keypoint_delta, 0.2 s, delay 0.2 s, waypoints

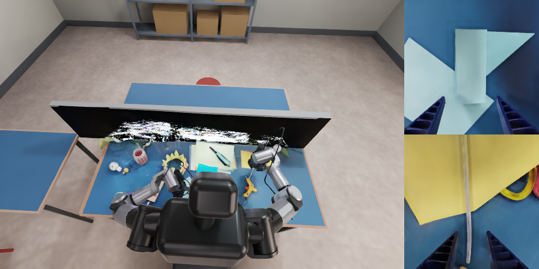R 393 1224 517, 9 98 19, 90 0 -43, 37. L -110 1236 333, 23 97 -5, -25 1 -97, 64. Camera 1275, 1 83 55, 100 -1 0

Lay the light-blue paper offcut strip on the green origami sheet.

R499499501505501498497501501 L500523498502499504498499496
